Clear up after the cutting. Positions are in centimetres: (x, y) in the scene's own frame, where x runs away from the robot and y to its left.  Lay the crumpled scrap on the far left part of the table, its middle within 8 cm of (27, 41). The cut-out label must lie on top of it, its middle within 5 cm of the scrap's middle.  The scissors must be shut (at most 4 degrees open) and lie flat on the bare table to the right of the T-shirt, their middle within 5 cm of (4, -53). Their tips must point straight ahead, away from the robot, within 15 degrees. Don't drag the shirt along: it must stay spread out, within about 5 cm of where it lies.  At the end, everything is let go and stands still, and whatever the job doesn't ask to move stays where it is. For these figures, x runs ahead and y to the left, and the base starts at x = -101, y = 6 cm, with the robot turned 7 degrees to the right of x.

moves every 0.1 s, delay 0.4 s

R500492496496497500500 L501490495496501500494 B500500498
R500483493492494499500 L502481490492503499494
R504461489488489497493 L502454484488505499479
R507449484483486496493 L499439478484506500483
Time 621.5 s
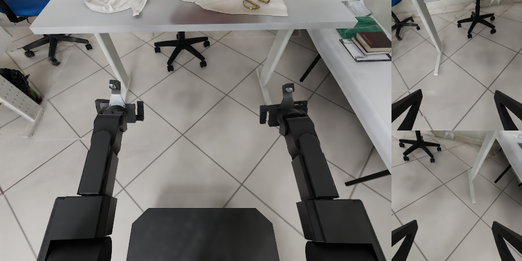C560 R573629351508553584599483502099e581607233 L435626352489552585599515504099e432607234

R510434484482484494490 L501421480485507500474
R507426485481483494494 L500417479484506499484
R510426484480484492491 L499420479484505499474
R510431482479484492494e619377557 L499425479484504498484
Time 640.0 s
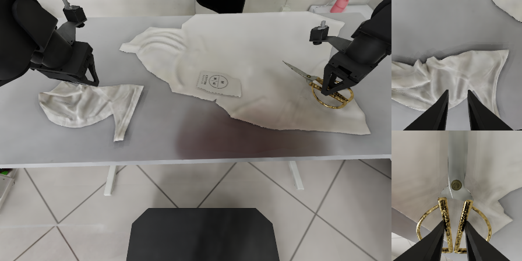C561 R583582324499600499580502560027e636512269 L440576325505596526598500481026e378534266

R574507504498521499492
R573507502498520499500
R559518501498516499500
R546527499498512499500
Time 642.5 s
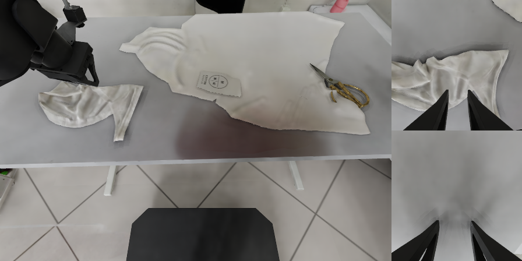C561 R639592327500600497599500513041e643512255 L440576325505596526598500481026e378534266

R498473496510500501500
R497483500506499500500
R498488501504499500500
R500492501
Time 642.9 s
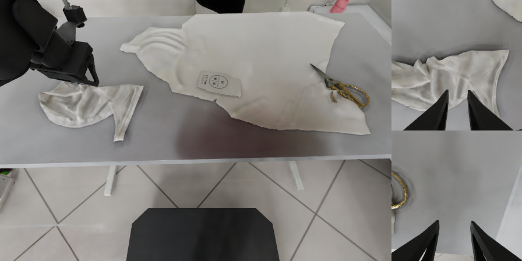C561 R640576325498599512599501512041e646509243 L440576325505596526598500481026e378534266

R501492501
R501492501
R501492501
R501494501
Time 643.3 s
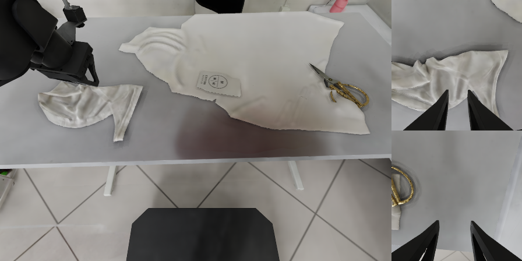C561 R639572325497598517599500512041e647509239 L440576325505596526598500481026e378534266

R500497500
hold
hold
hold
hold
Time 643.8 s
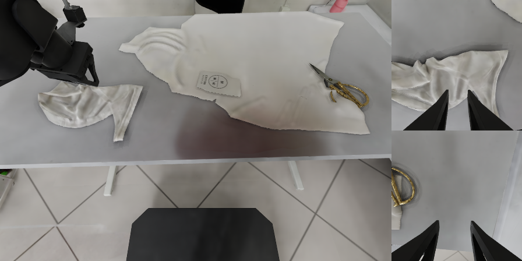C561 R639571325497598519599500512041e647509238 L440576325505596526598500481026e378534266

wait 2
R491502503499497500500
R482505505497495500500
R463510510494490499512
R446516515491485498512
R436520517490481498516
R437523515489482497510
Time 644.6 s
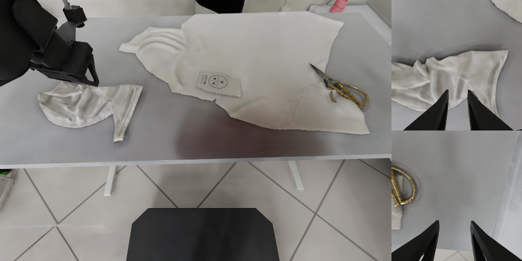C561 R639571325497598519599500513041e647508239 L440576325505596526598500481026e378534266

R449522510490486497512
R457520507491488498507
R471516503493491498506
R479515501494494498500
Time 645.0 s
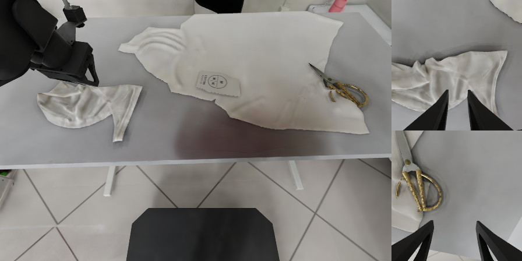C561 R621573331497599511595500530058e644508251 L439576325505596526598500481026e378534266

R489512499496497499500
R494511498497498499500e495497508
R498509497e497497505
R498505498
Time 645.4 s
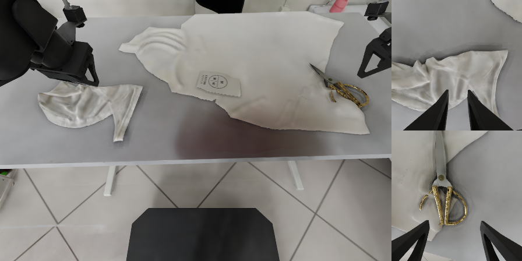C561 R606577335499600503590500543068e639509263 L439576325505596526598500481026e378534266

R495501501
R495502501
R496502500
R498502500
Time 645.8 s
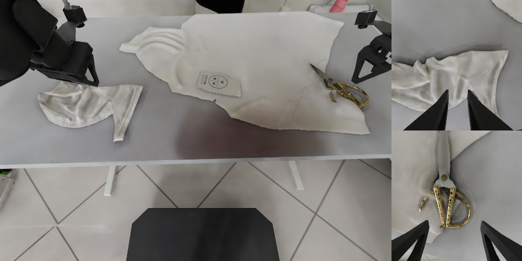C561 R606580334501600500589499545068e638509265 L440576325505596526598500481026e378534266

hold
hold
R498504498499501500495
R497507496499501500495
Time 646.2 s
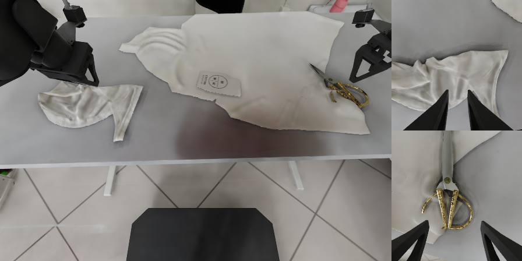C561 R604580334500600500589500546068e638508266 L440576325505596526598500481026e378534266

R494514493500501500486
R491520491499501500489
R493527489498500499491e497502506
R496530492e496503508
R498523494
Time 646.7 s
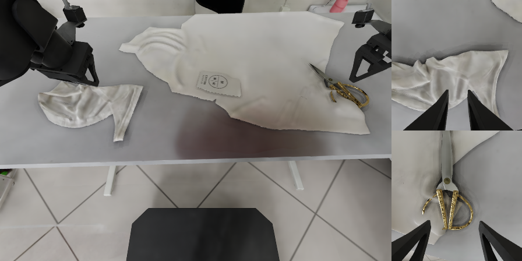C561 R604580334500600501590500544061e637509266 L440576325505596526598500481026e378534266

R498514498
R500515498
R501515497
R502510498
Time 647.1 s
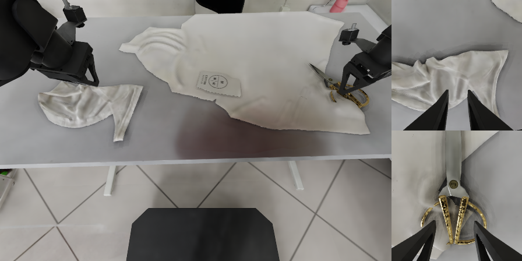C561 R602589332500600500590500543050e637510268 L440576325505596526598500481026e378534266

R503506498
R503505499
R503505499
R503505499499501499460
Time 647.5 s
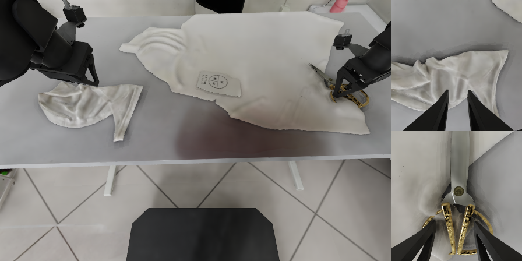C561 R600593332500600500590500544050e636511269 L440576325505596526598500481026e378534266

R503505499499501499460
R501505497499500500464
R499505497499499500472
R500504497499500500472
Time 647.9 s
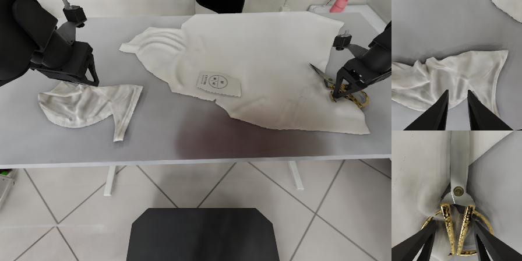C561 R601593332500600500590500543043e636511269 L440576325505596526598500481026e378534266

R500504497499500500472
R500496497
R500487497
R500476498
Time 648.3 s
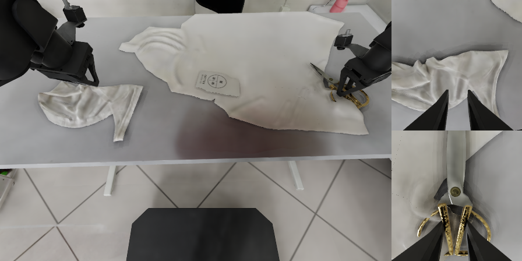C561 R601593332500600500591499542029e636511269 L440576325505596526598500481026e378534266

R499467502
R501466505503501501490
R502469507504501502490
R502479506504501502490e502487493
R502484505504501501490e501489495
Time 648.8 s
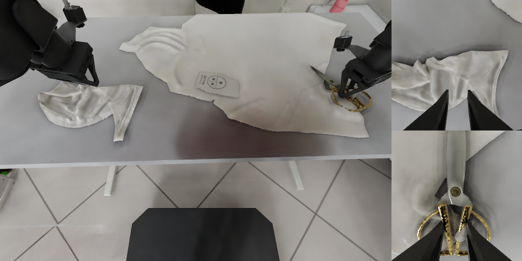C561 R601590329502600495590500544029e636510269 L440576325505596526598500481026e378534266

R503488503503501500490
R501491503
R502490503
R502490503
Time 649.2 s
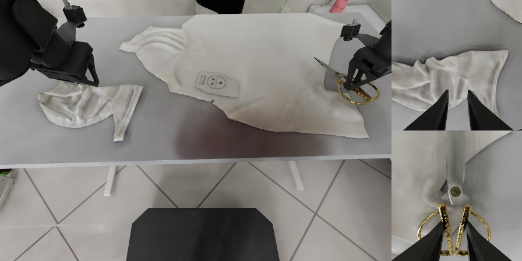C561 R601585331501600497590501544029e636508268 L440576325505596526598500481026e378534266

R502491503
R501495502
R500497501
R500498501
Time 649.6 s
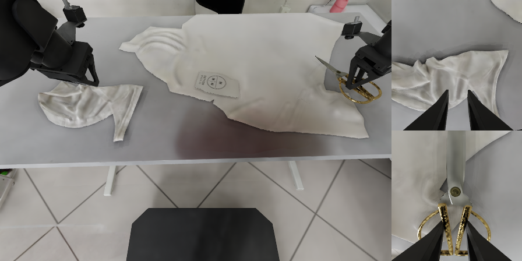C561 R601584331501600497590500544029e636507268 L440576325505596526598500481026e378534266

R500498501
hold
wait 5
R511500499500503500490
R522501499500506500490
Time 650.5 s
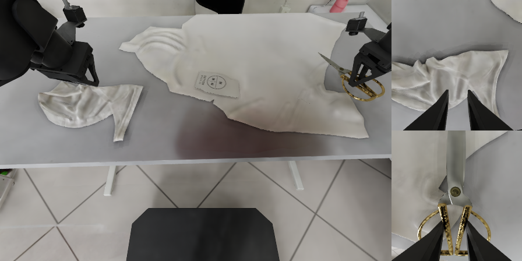C561 R601583331500600499590500543029e637506266 L440576325505596526598500481026e378534266

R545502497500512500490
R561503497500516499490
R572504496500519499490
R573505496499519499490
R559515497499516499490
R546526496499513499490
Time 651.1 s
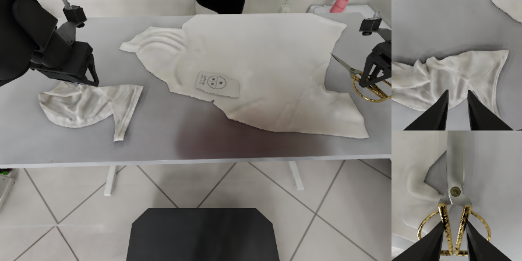C561 R611583330500600499594501535029e639506262 L439576325505596526598500481026e378534266

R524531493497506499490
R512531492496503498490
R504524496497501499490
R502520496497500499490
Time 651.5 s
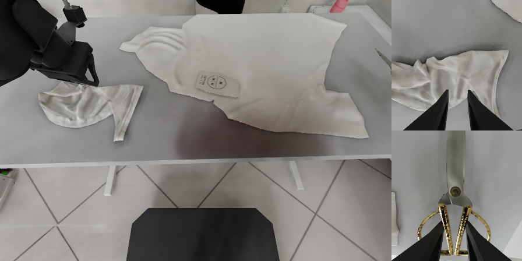C561 R634583331499600503599500514029e642507256 L440576325505596526598500481026e378534266

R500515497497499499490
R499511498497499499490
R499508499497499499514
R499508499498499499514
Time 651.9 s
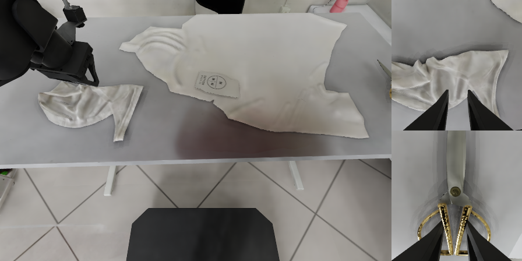C561 R639591329500600502600500509029e642509257 L440576325505596526598500481026e378534266

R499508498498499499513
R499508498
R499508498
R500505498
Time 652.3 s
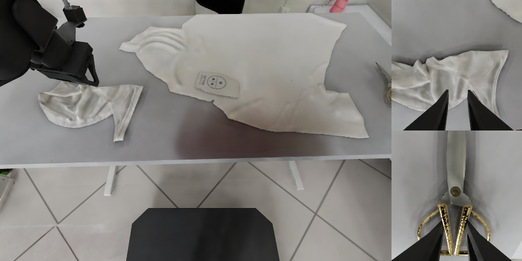C561 R639592329500600501600500509034e642510258 L440576325505596526598500481026e378534266

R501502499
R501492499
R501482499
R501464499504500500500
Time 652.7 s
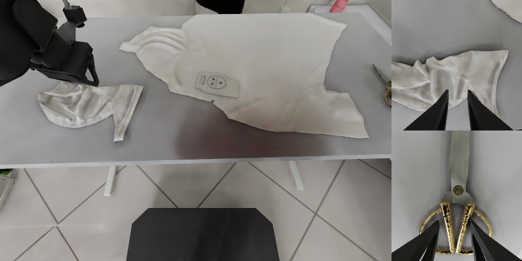C561 R639594329500600500599500510041e641510259 L440576325505596526598500481026e378534266

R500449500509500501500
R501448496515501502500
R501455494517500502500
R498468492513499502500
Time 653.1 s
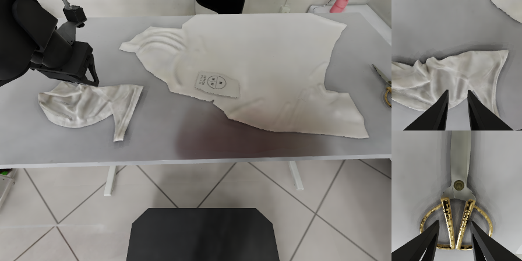C561 R639592328501600497599499511041e642509257 L439576325505596526598500481026e378534266

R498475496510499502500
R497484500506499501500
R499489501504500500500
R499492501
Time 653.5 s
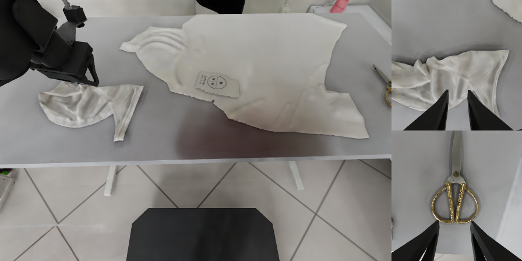C561 R640576326499599512600500509041e645507245 L440576325505596526598500481026e378534266

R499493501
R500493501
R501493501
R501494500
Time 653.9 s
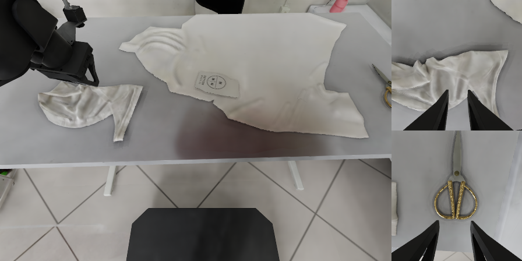C561 R639573325498598517600500510041e646507240 L440576325505596526598500481026e378534266

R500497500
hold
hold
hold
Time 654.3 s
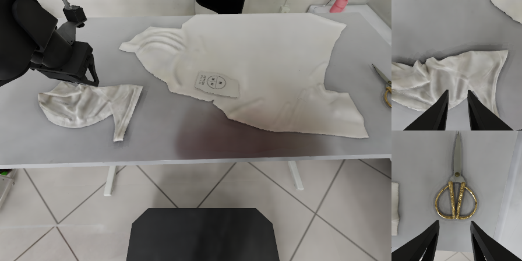C561 R639571326498598519600500510041e646507240 L440576325505596526598500481026e378534266

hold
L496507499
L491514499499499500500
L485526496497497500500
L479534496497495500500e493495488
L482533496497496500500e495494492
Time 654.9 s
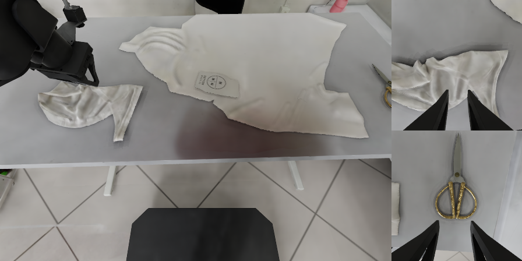C561 R639571326498598519600500510041e647507239 L440575325505596527598500481026e378534265

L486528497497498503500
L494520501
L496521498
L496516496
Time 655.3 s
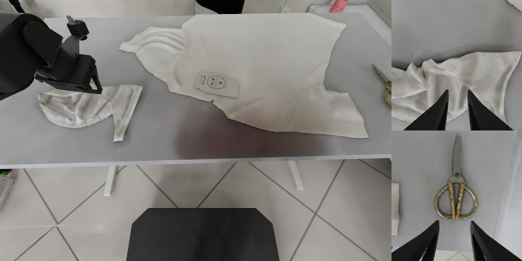C561 R639571326498598519600500510041e646507239 L437584324506596527598498482026e377534263

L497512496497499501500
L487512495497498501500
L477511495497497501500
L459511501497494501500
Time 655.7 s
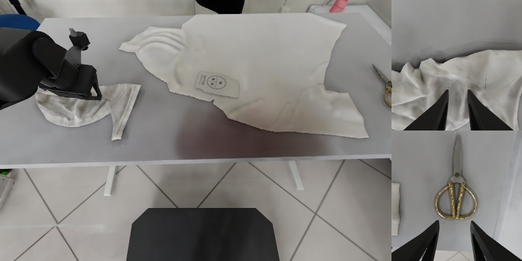C561 R639571326498598519600500510041e647507239 L435589325505596528599500483026e376534262

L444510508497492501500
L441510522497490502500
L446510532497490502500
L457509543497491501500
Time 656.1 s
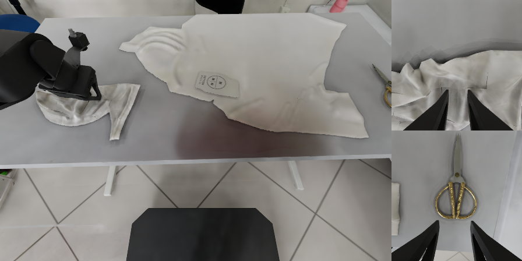C561 R639571326498598519600500510041e647507239 L433589326506596528598499481026e376534260

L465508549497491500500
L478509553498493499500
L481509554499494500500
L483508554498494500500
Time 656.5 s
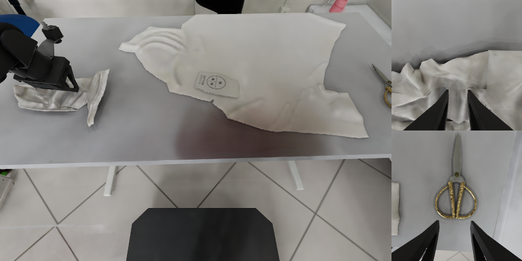C561 R639571326498598519600500510041e646507239 L414590335503596528599501488026e374531257

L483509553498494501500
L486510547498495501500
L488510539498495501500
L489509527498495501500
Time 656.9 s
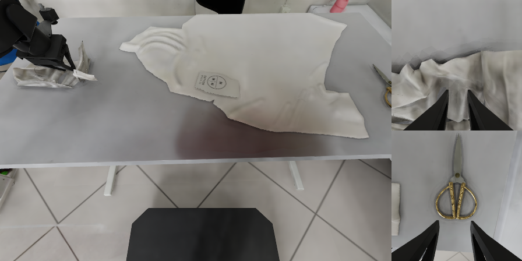C561 R639571326498598519600500510041e647507239 L407590355503596528600499494026e380533269

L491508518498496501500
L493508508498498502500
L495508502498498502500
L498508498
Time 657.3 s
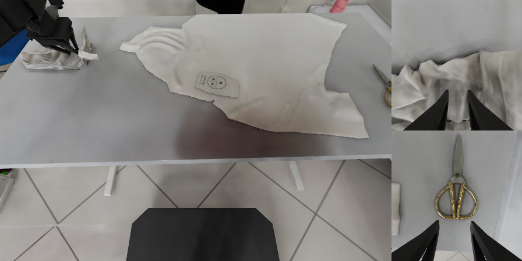C561 R639571326498598519600500510041e647507239 L403590373502596527600499498026e390533282

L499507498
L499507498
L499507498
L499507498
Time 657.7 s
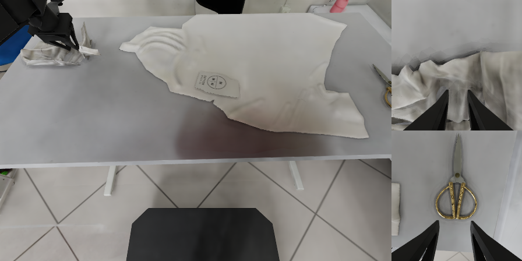C561 R639571326498598519600500510041e647507239 L402590377501596527600499500026e393532286

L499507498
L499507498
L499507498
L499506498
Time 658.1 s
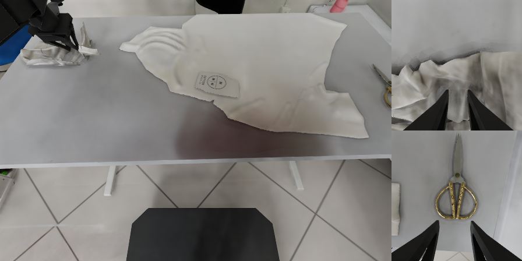C561 R639571326498598519600500510041e647507239 L402590377501596527600499500026e393532286

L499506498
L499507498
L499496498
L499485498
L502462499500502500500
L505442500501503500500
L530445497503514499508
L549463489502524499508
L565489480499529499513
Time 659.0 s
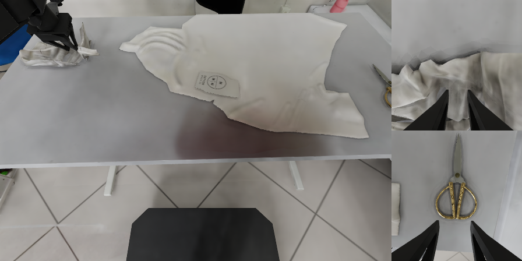C561 R639571326498598519600500510041e647507239 L402589376500597524600500501026e393531286

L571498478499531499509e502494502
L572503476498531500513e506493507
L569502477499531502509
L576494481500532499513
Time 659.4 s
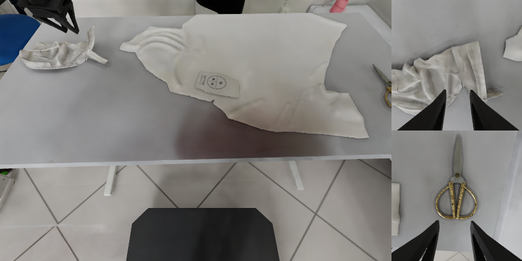C561 R639571326498598519600500510041e647507239 L414574374504597523598501480034e392526286

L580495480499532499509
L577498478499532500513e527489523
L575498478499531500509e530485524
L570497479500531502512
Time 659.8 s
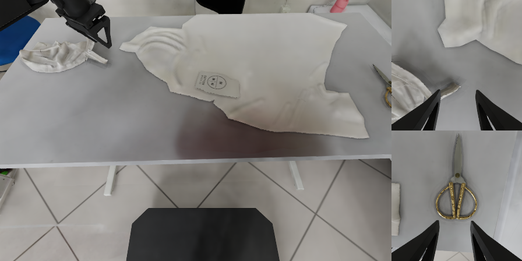C561 R639571326498598519600500510041e647507239 L438578365510598515582501443050e395525289

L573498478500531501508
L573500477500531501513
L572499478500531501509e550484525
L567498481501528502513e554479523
